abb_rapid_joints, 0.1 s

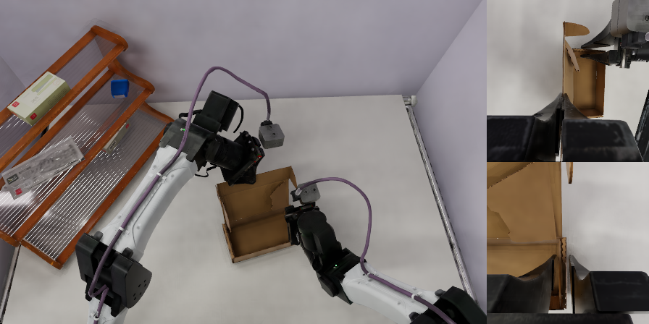R joints 32 91 33 25 16 9, 350 -136 51, 83 19 -52, 24 -97 2, 20. L joints -30 133 135 -64 36 31, 402 -32 176, 2 -71 -71, -95 -24 21, 1. Camera 58 13 918, 46 -3 -89, -4 -100 1
T_ROB_R: MoveAbsJ [32.0,91.3,33.1,24.9,16.2,8.8], vmax, fine, tool0;
T_ROB_R: g_MoveTo 20.5;
T_ROB_L: MoveAbsJ [-30.5,132.5,134.7,-64.5,36.4,31.2], vmax, fine, tool0;
T_ROB_L: g_MoveTo 1.5;

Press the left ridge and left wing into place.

T_ROB_R: MoveAbsJ [31.4,91.5,30.9,28.4,14.2,7.6], vmax, fine, tool0;
T_ROB_R: g_MoveTo 10.9;
T_ROB_L: g_MoveTo 0.0;
